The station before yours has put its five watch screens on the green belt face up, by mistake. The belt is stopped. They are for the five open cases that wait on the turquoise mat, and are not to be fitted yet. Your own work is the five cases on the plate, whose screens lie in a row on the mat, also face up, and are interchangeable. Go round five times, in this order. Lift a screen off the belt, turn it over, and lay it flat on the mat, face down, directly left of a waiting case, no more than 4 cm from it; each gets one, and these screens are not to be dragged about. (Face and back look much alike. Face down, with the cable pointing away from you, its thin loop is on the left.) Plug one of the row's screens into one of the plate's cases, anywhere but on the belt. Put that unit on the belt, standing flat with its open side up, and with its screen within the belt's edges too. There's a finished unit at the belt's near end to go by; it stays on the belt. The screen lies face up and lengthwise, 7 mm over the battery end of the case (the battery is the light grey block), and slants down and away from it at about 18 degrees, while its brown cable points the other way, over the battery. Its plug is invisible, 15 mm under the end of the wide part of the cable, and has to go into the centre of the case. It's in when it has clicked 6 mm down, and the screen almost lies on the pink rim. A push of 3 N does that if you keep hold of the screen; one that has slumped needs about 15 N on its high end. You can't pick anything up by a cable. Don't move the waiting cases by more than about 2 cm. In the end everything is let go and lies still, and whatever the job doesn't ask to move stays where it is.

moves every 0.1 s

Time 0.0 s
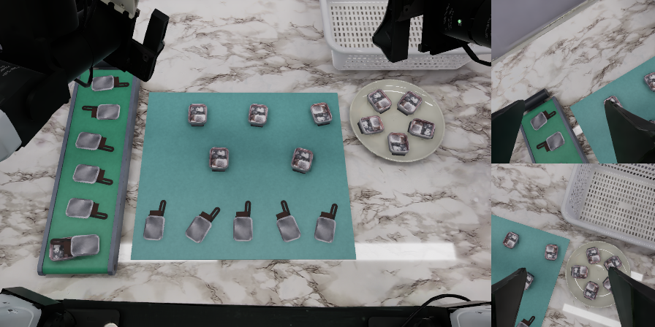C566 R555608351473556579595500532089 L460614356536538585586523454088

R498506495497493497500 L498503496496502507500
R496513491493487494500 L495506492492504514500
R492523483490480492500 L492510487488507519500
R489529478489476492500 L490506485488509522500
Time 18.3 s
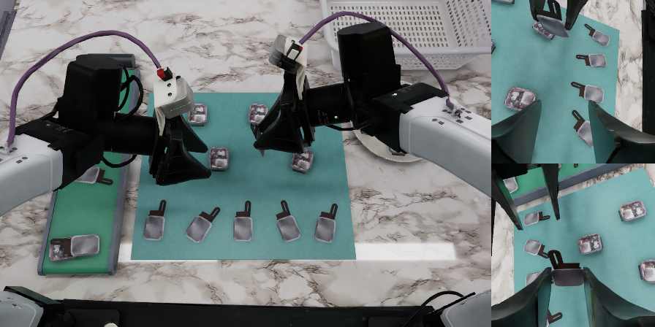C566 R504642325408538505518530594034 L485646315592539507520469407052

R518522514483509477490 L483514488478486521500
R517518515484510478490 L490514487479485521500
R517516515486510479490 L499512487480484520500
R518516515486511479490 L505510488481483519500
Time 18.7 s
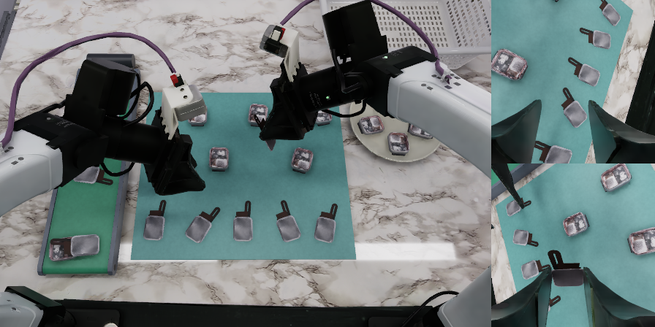C566 R507646331418557507533538586034 L482651310581558508538460416052

R518516516486512479490 L507508491482481519500
R517515516486514479490 L508506494483479519500
R517514516486515480490 L508506496484477519500
R517513515486516480490 L509508496484476519500
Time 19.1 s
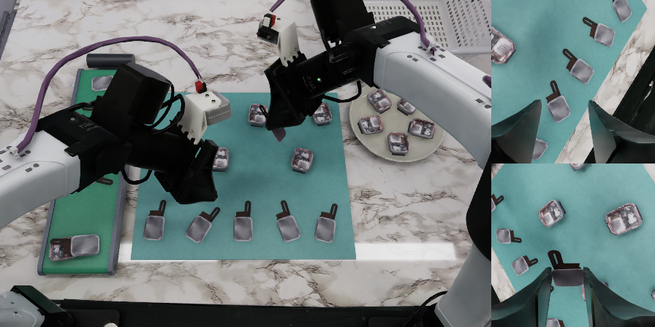C566 R510650338432572509551539577034 L486652307568573511556459428052

R516512515487516480490 L508512496484475519500
R515512515487516480490 L508513496485474519500
R514512513488517480490 L508512496486474519500
R514512512488517480490 L508511496488473519500
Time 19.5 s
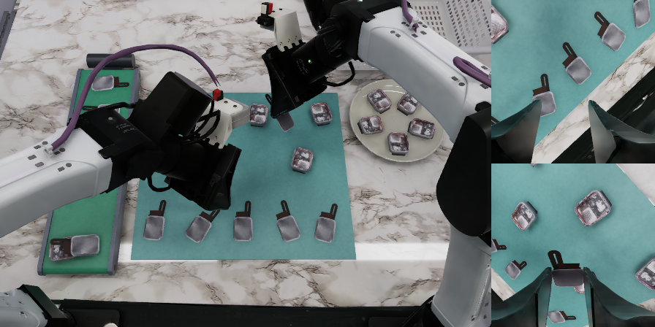C566 R514653345447584510569535563034 L490656304551585513575464445052

R513512511489518480490 L508510496489473519500
R513511511490518480490 L507510495490472519500
R514511511491518480490 L507510495491472520500
R515511511492519480490 L507511495492471520500
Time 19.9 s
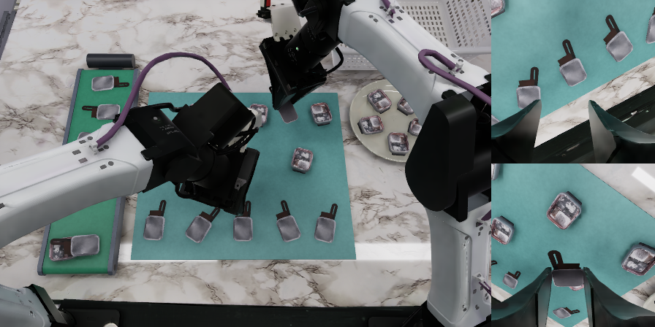C566 R516657351465593511584526548034 L494659301533593514590474464052

R515512511492519480490 L506512494493471520500
R516512510493520479490 L504512494495471520500
R515513508495520480490 L502512494496470520500
R516513505497520481490 L501512495497470521500
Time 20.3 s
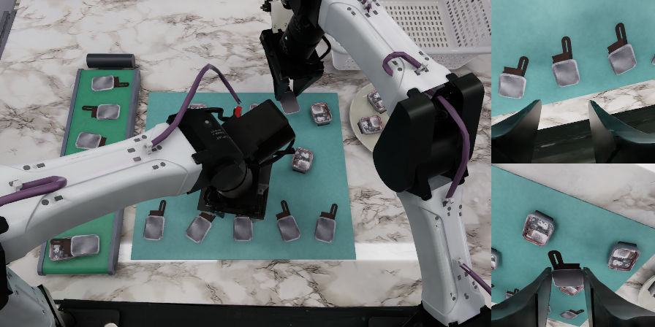C566 R519660357483598513594512531034 L498662298513598515598489485052

R514514502498515486490 L501514496498477516500
R512513503498510491490 L499516496499484512500
R510513504499505495490 L497516497500489508500
R508511505499503497490 L498514498500493506500
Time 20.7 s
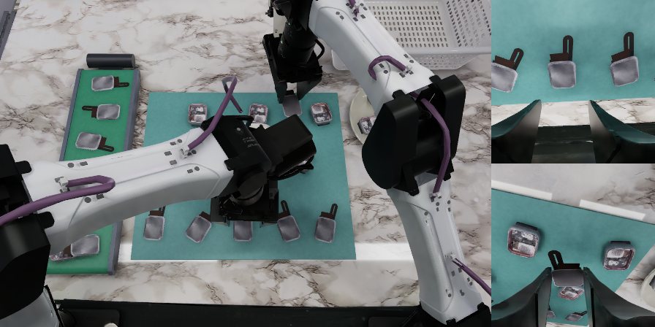C566 R521664358493599512597504523034 L500665296503599515600497498052

R507508504 L498512499500494505500
R506509503 L497513501500496504500
R506509504498501498490 L496514502500496504500
R506511504498501498490 L496516502500497504500
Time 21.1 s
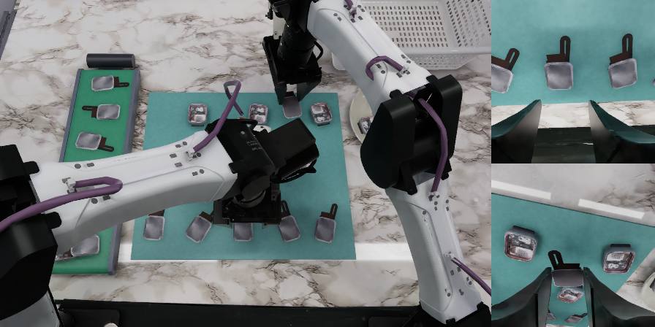C566 R520666358494599512597503522034 L501666296503599516600497499052

R506513502497501498490 L494519501500497505500
R508512499496501497490 L493520500499497505500
R508506499497501498490 L492517500499497505500
R507503499498501498490 L493513500500497505500
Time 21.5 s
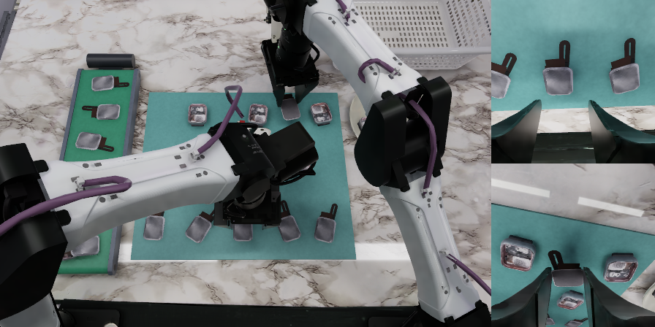C566 R520669359495599510597503522034 L501668296503599516600497499052

R507501499 L493511500500497504500
R507500499 L493510500499497505500
R507500499 L493510499499497505500
R507500499 L493509499499497505500
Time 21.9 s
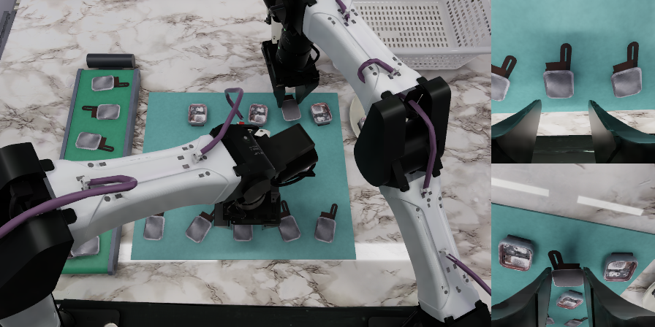C566 R521669358496599510597502522034 L500670296501599516600499501052

R505500500 L494506499499498504500
R503500500 L495502499
R502500500 L497500499
L498500499
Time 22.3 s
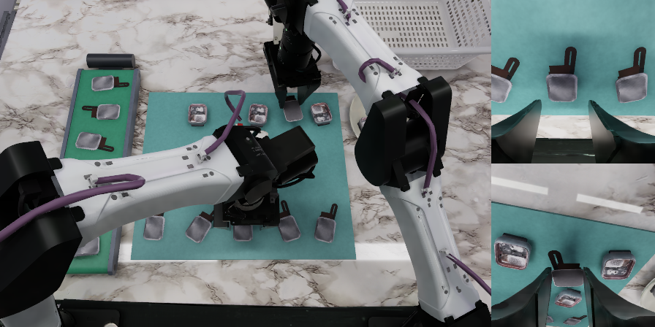C566 R522669358496600509598502522034 L499671296499599516600501502052

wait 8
L501499501
hold
hold
hold
hold
hold
hold
L500507502
L500513503
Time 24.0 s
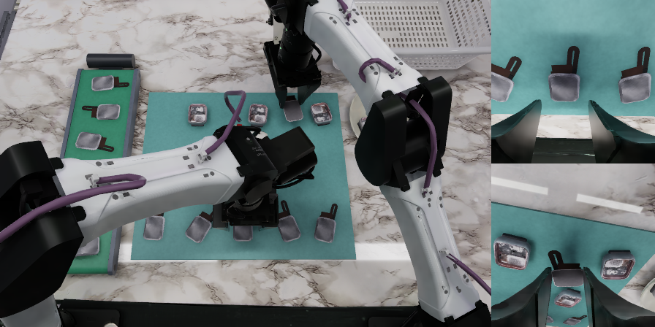C566 R522669358496600509598502522034 L499672296498599516600502502052

L499515503
L498513501
L497509500
R500504501 L497506500
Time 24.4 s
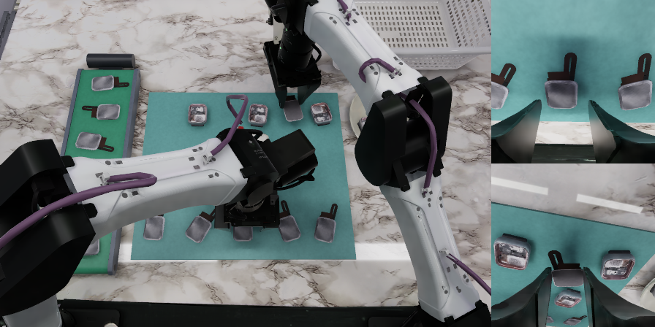C566 R522669358496600509598502522034 L500674297498599516600501502052

R501508502 L497505499
R501511502501499501490 L496505499
R502513500 L496505499
R502510500 L496505499
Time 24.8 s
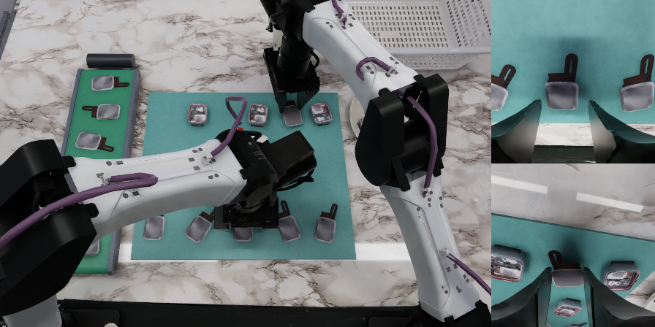C566 R522675358497600507598501522034 L499675296498599516600502502052

R500500503503499502490 L498505500
R499497505504499502490 L499507501
R500497502503499502490 L499507501
R500497502 L499506501
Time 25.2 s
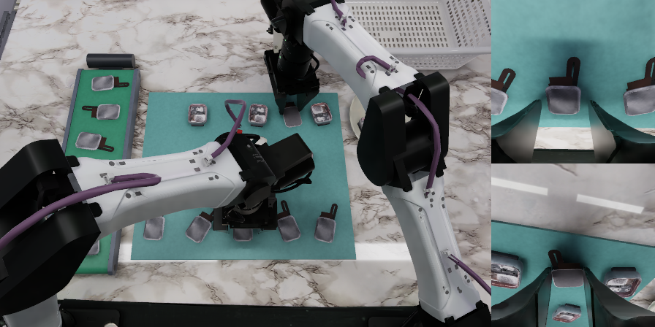C566 R522676358496600509598502521034 L499676296498599516600501502052

R500497502 L500503500
R500497502 L499503500
R500497502 L499503501
R500497502 L499503500
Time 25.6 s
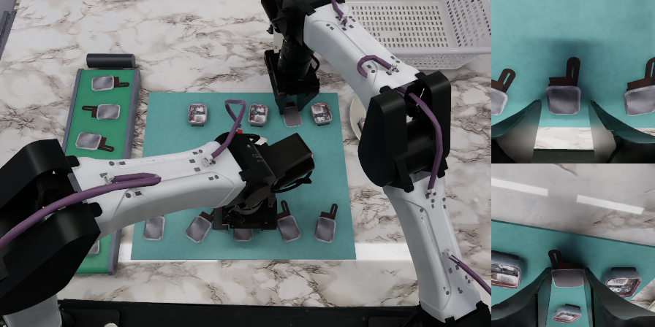C566 R522676358496599509598502521034 L499676296498599516600501501052

R500497502 L499503500
R500497502 L499503500
R500497502 L499503500
R500497502 L499503500
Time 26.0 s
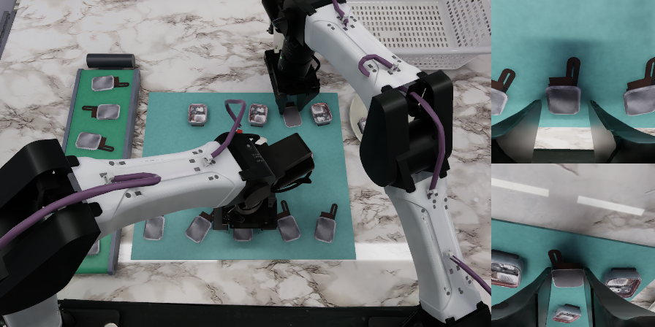C566 R522676358495599510597502522034 L499676296498599515600501501052

R500497502 L499503500
R500497502 L499503500
R500498502 L499503500
R500498501 L499503500
R500498501 L499503501
R500498501 L499503500
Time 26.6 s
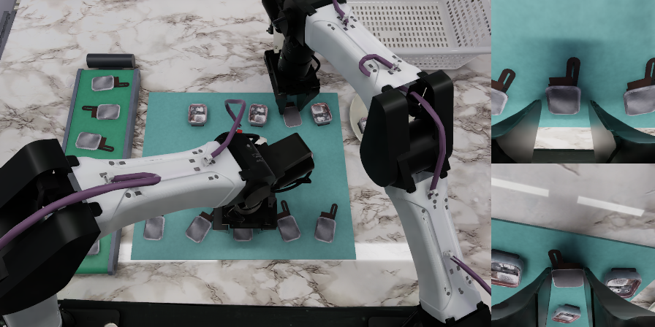C566 R522676358495599510597503523034 L499676296499599515600501501052

R500498501 L499503501
R500498501 L499503500
R500498501 L499503500
R500498501 L499503500
R500498501 L499503500
R500498501 L499503500
R500498501 L499503500
R500498501 L499503500
L499503500
L499503500
R500493500 L499503500
R500488500 L499503501
R502482498499501499490 L499503500
R504479494497503499490 L500503500
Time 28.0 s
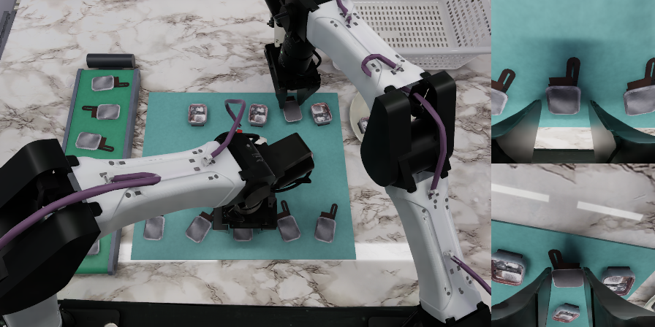C566 R522672361494599514598502522034 L499676296499599515600501501052

R507491488493502497490 L499503500
R509506483490502496490 L499503500
R509516481488502495490 L499503500
R508522481488501495490 L499503500
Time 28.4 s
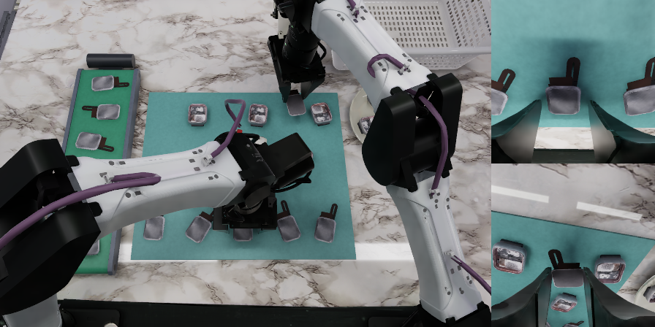C566 R523668361495599514598502521034 L499676296499599515600501501052

R506521483489501496490 L499503500
R504525484490501497490 L499503500
R504528485490501497490 L499503500
R503531485490501497490 L499503500
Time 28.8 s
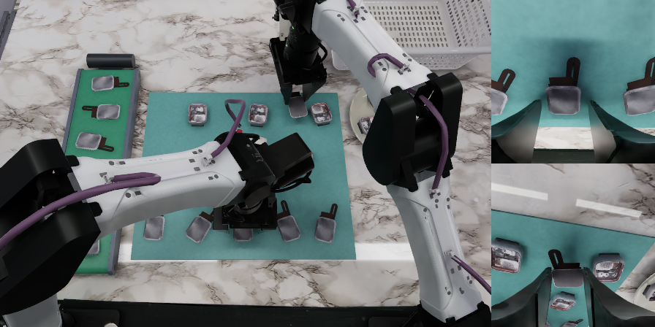C566 R524669360496599512598501521034 L499676296499599515600501501052

R502531486491501497490 L499503500
R501529487491501498490 L499503500
R502527487491501497490 L499503500
R501524487492501498490 L499503500
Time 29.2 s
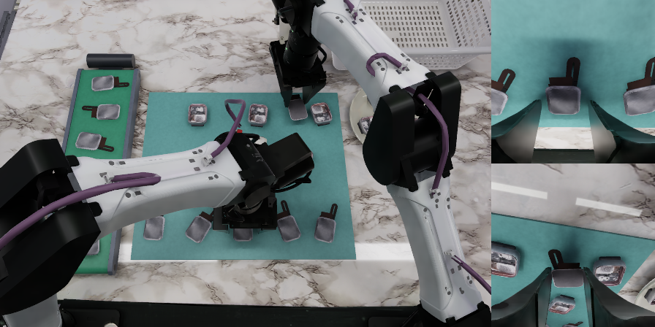C566 R524671360496599512598501521034 L499676296499599515600501501052

R501523487492501498490 L499503500
R501524487491501498490 L499503500
R501521487492501498490 L499503500
R501519488492501498490 L499503500
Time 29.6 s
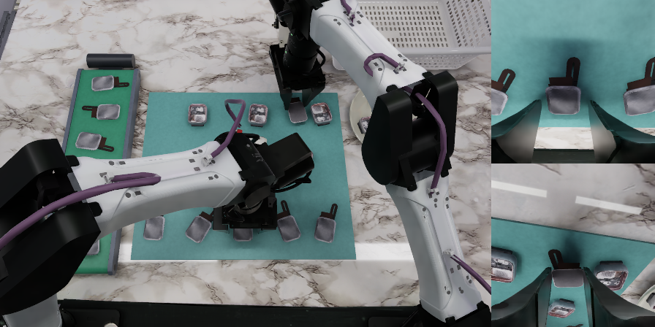C566 R525674359497600510598501521034 L499676296499599515600501501052

R501515489493501498490 L499503500
R501508491495501499490 L499503500
R500502494497501500490 L499503500
R500503496 L499503500
R501498496 L499503500
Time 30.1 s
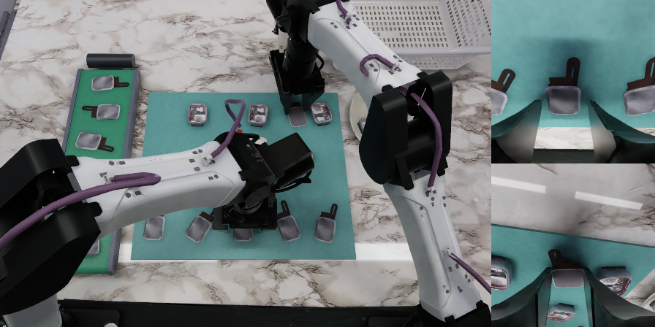C566 R525676358498600507598500520034 L499676296499599515600501501052

R501493496 L499503500
R499486496500499501490 L499503500
R497480499503498502490 L499503500
R496479502504497502490 L499503500
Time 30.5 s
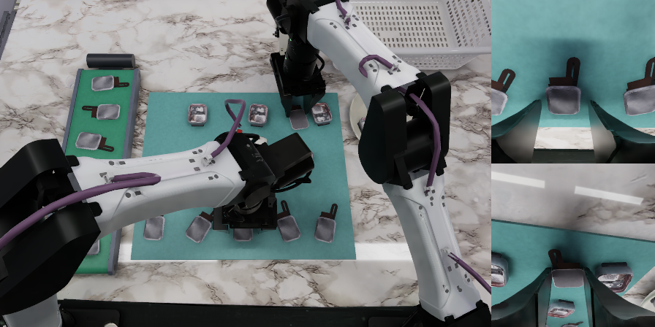C566 R525676357499600504598500520034 L499676296499599515600501501052

R493481504504498502490 L499503500
R491483505504498503490 L499503500
R489485507505498503490 L499503500
R490492505504498502490 L499503500
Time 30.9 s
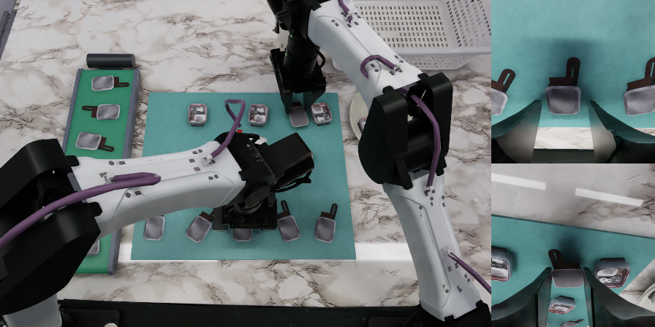C566 R525674357499600506598500520034 L499676296499599515600501501052

R491498503503498502490 L499503500
R491501503503498502490 L499503500
R491504502503498501490 L499503500
R492504502502498501490 L499503500
R491501502503498502490 L499503500
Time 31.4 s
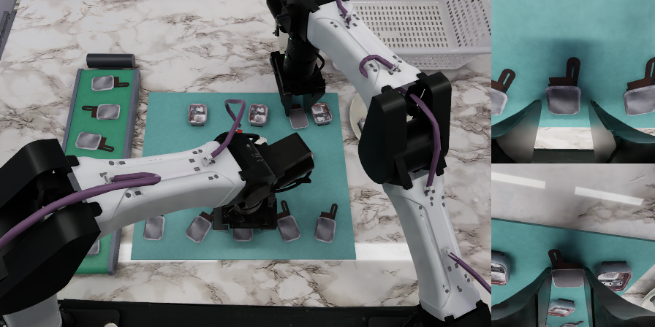C566 R525676357499600505598500520034 L499676296499599515600501501052

R491498503503498502490 L499503501
R491498503503498502490 L499503500
R491496503503498502490 L499503500
R491496503503498502490 L499503500
R491496503503498502490 L499503500
R492496503503498502490 L499503500
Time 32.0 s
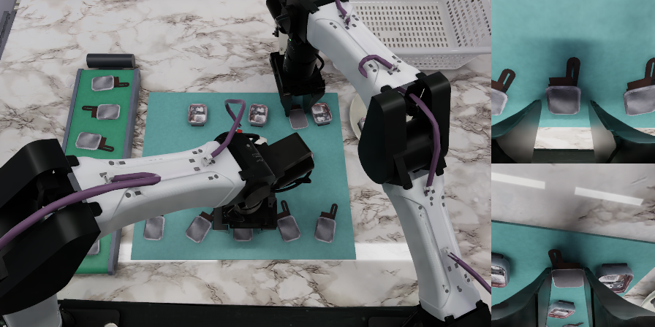C566 R525676357499600505598500520034 L499676296499599515600501501052

R492496503503498502490 L499503500
R493496503503498502490 L499503500
R495497503 L499503500
R498497503 L499503500
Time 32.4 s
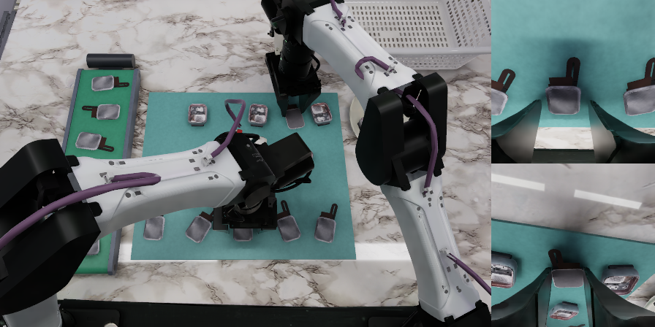C566 R523676357499600506598500522034 L499676296499599515600501501052

R500497503 L499503500
R500497502 L499503500
R500496502 L499503500
R500495502 L499503501
R500495502501501501514 L499503500
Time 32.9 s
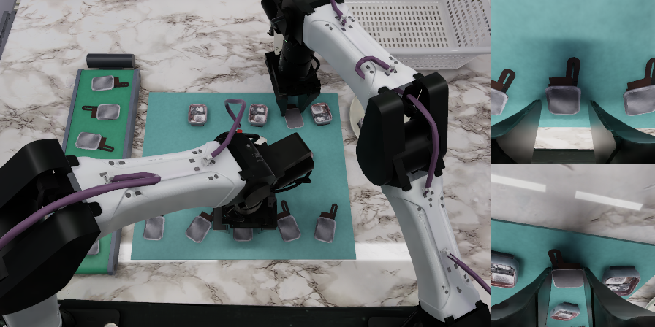C566 R523676357498600507598501522034 L499676296499599515600501501052

R501495502500501500512 L499503500
R502495501500501500510 L499503500
R505496502 L499503501
R507496501 L499503500
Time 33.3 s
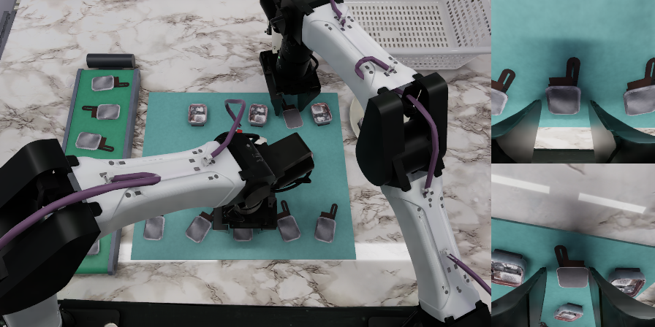C566 R521676358495600508597503522045 L499676296499599515600501501052

R508496500 L499503500
R507494500 L499503500
R507491499 L499503500
R507490499 L499503500
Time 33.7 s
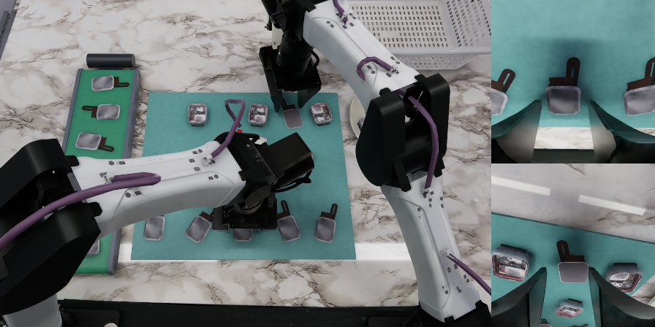C566 R521673358494599509597503522045 L499676296499599515600501501052

R507493497498501497500 L499503500
R508488496499501498500 L499503500
R507484496501501499500 L499503500
R508479496505498501500 L499503500
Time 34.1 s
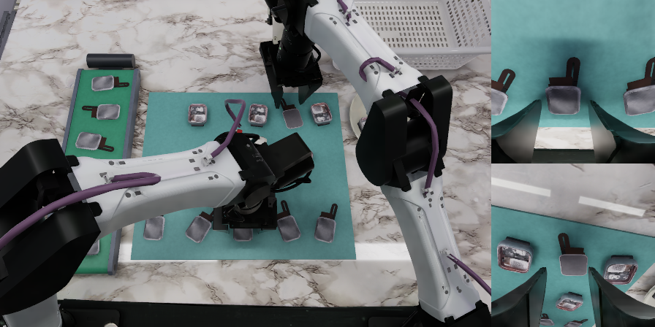C566 R521670358494599509597503522045 L499676296499599515600501501052

R508470497509496504500 L499503500
R517462503517494508500 L499503500
R524459513524492511500 L499503500
R534469518527491512511 L499503500
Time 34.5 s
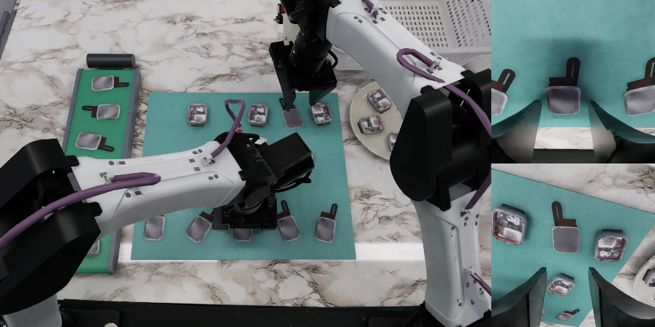C566 R527662353490598518596505527046 L499676296499599515600501501052

R540479524529491513511 L499503500
R541491526529490513508 L499503500
R539497525529489512500 L499503500
R536496525530488512500 L499503500
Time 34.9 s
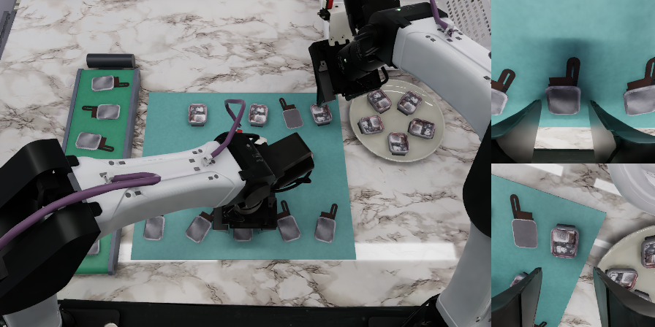C566 R543661355480591537594508532055 L499676296499599515600501501052

R535492526532487512500 L499503500
R535488526533487512500 L499503500
R536486525534487511500 L499503500
R533487524534488510500 L499503500
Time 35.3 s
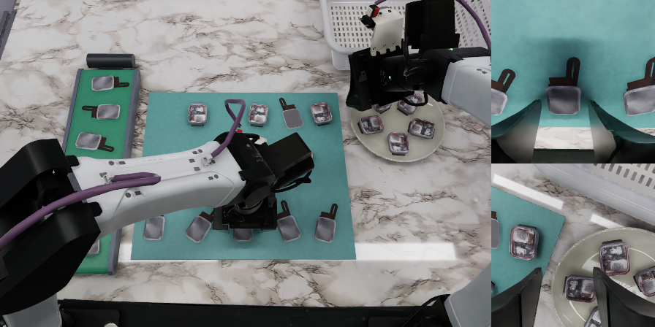C566 R557662357469577555592508539055 L499676296499599515600501501052

R528487521532488508500 L499503500
R520487519528489507500 L499503500
R514488517522491504500 L499503500
R509490514516492503500 L499503500
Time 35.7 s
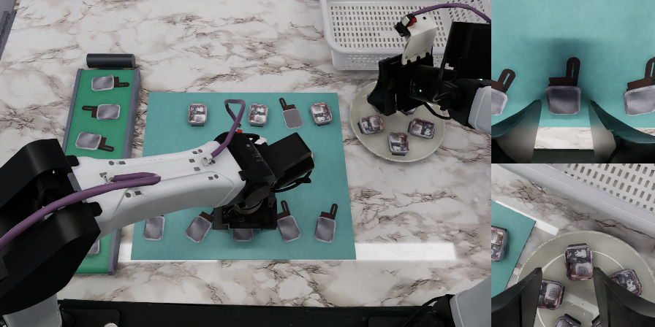C566 R567663361463564568590505544055 L499676296499599515600501501052

R507493510512493502500 L499503500
R507499506508495501500 L499503500
R505502503505496501500 L499503500
R503508500503496501500 L499503500
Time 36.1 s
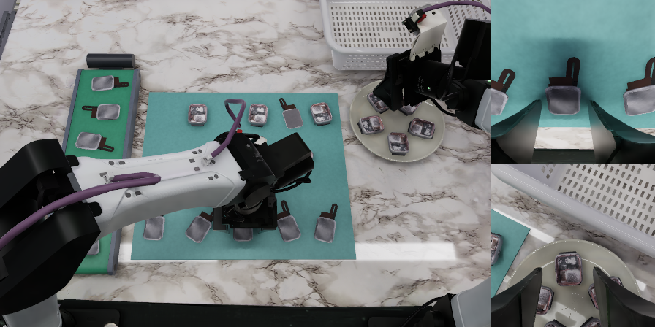C566 R568660363461559571588502547055 L499676296499599515600501501052

R500512499502496501500 L499503500
R499516499502497501500 L499503500
R499519498 L499503500
R499520498 L499503500
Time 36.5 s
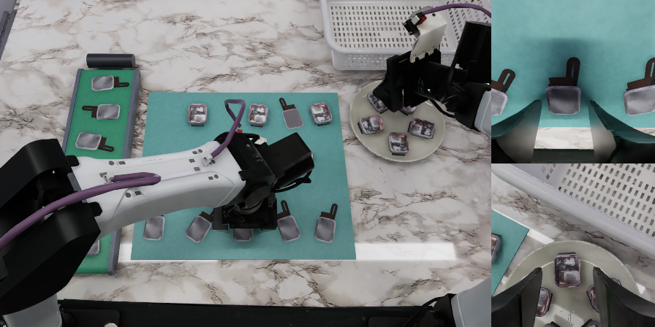C566 R569661363460558571588501548055 L499676296499599515600501501052

R499517498 L499503500
R499513499 L499503500
R499510499 L499503500
R499511498 L499503500
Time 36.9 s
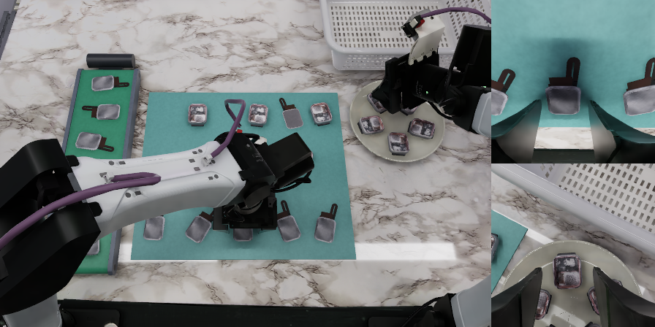C566 R568663363460557572588501548055 L499676296499599515600501501052

R499511498 L499503500
R500507498 L499503500
L499503500
R500498501 L499503500
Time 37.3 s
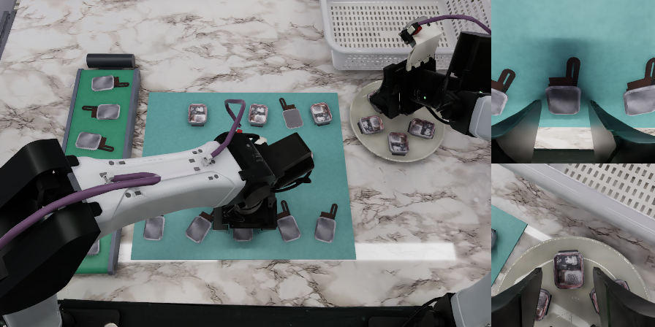C566 R568665363459557571587502549055 L499676296499599515600501501052

R500498501 L499503500
L499503500
L499503500
L499503500
R499504500500497499500 L499503500
R499508501500495499500 L499503501
